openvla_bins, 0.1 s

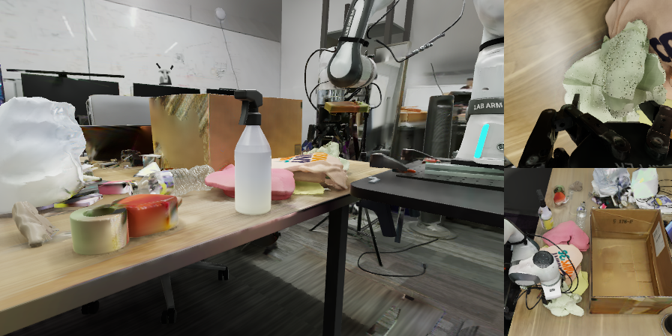R 264 -48 1018, -1 98 18, -96 4 -26, 82. Camera 199, 0 -98 -18

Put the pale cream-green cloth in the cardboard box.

128 136 129 128 128 128 255
